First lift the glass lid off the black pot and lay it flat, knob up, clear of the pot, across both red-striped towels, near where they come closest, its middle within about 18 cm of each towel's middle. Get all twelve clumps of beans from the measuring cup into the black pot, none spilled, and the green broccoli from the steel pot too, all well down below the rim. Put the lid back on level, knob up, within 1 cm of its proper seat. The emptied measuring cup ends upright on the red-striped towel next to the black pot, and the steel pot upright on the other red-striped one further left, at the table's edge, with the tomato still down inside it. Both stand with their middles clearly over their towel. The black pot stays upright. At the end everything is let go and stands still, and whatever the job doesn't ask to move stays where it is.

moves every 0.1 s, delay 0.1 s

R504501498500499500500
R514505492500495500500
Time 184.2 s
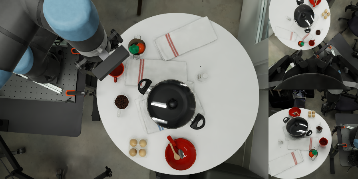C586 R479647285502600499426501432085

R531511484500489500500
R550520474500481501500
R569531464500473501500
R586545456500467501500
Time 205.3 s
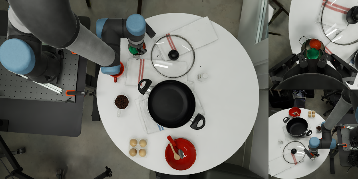C586 R504750326500600500565500424055

R499500500500501500460
R499500500500501500460
R499500500
R499501500500500501460
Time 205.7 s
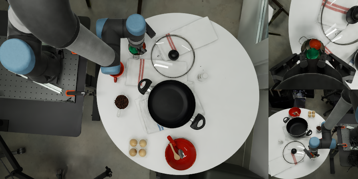C586 R504750326500600500564500423049

R499499500500500501460
R499499500500500501460
R500500500
hold
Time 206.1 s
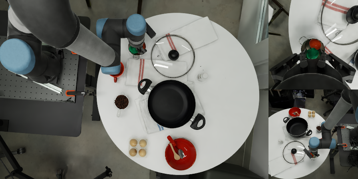C586 R504750326500600500564500423049

hold
hold
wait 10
R500482500
R500465500
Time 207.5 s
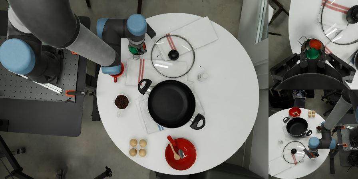C586 R504750326500600500564500423049

R503447493
R506434487
R512431473
R518432461
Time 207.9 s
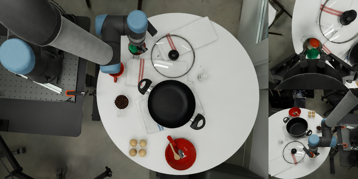C586 R505740325499600500564500423049

R522434452
R525437446
R527438442
R528438441
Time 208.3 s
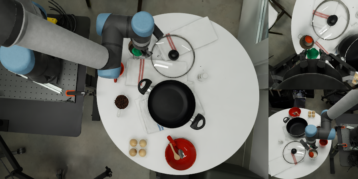C586 R510724315499600500564501423049

R528438440
R528438440
R526441443
R525444445
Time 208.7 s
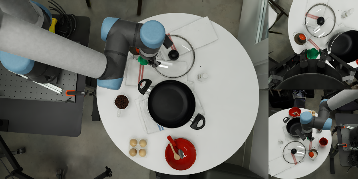C586 R516710301499600500564501423049

R518458459
R513471472
R507483484
R504490492
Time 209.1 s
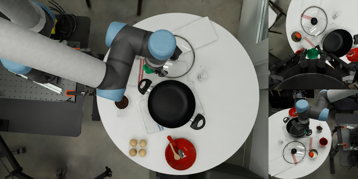C586 R521700290499600500564501423049

R503494496
R502496498
R502498498
R501499499
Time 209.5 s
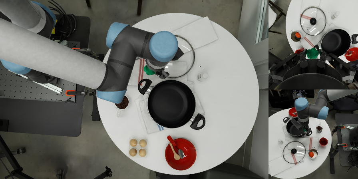C586 R521698289499600500564500423049

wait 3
R505506495
R517523481500498499490
R532548459500496500490
R545577436500494500490
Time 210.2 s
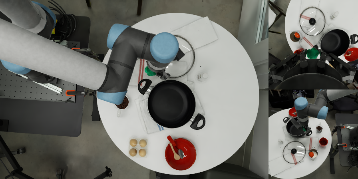C586 R523699287500600500564500423049

R551605416500492500490
R540590430500493500490
R535605423501493500490
R526611424501493501490
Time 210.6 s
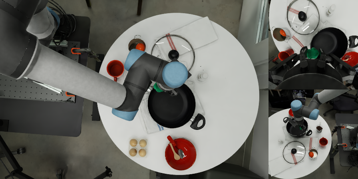C586 R535719271500600499568499427049

R517589441501494501490
R511588445501495501490
R505571458501496500490
R502551471
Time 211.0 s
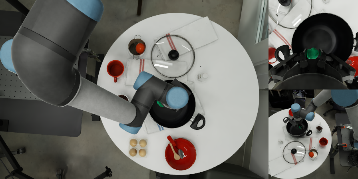C586 R540741255500600500572500431049

R501534483
R500520492
R500512497
R499507500
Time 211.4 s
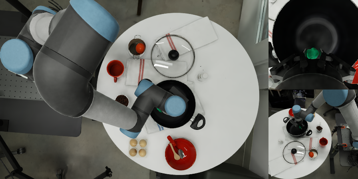C586 R540750249500600500573500432049

R499505501
R499504502
R500502502
R500501501
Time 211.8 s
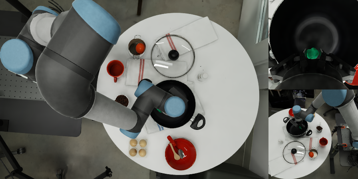C586 R540752249500600500573500432049

hold
hold
hold
R500499500500500501517
R500499500500500501517
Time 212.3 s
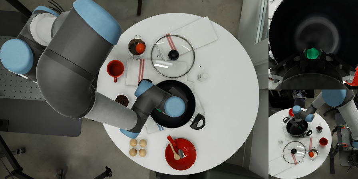C586 R540752249500600501573500432049

R500499500499500500517
R500499500499500500517
R498478499499500500517
R496458499499500500506
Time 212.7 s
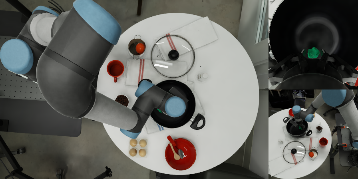C586 R540752249500600501573500432063

R482440495
R468429491
R452426487500500500484
R458443489500500500484
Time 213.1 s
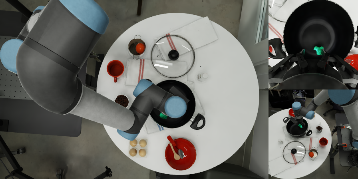C586 R537740248500600500573500432066

R450445487500500500484
R448448486
R444447485500500500491
R455459488
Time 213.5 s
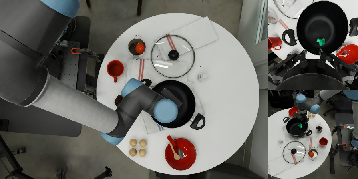C586 R526725245500600500573500432050

R468471492
R481484496
R490492498
R495496499
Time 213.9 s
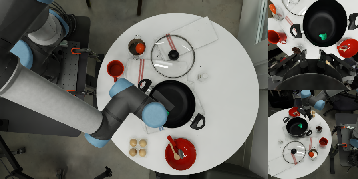C586 R518717242500600500573500432050

R497498499
R498499500
hold
hold
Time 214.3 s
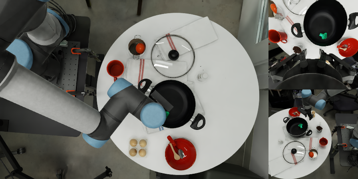C586 R517717242500600500573500432050

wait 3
R499502499501499500500
R494506496502497500500
R487512492505494501500
R478519489508490501500
R469526486511487501500
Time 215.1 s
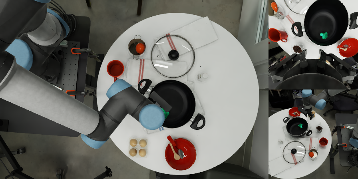C586 R515717241500600501575501434050

R460531484514483500500
R454535484516481498500
R450537485518479496500
R447537487519478494500
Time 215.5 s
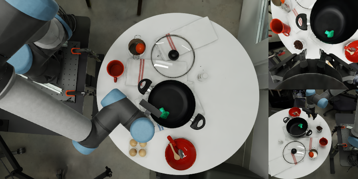C586 R508723238498600509582507443050

R447536489520479491500
R449533492519479489500
R453530495518481488500
R458526497516483487500
